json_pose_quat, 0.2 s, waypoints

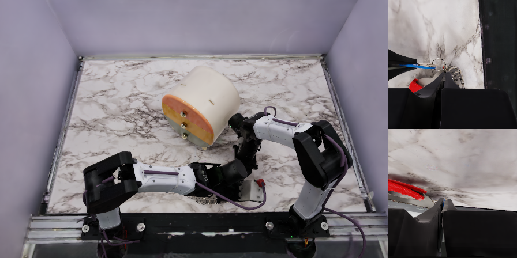R 161 -121 30, -28 18 -94, -18 -98 -13, 3. L 99 -101 49, 2 -64 -77, -98 13 -13, 2. Camera -164 38 965, 49 0 -87, -1 -100 0
{"right": {"position": [0.161, -0.121, 0.030], "rotation": [0.078, -0.982, 0.077, 0.150], "gripper": 0.003}, "left": {"position": [0.099, -0.101, 0.049], "rotation": [0.212, 0.602, -0.721, 0.268], "gripper": 0.002}}

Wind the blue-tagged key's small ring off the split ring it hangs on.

{"right": {"position": [0.161, -0.126, 0.010], "rotation": [0.066, -0.984, 0.076, 0.144], "gripper": 0.000}, "left": {"position": [0.095, -0.098, 0.054], "rotation": [0.230, 0.593, -0.723, 0.269], "gripper": 0.000}}
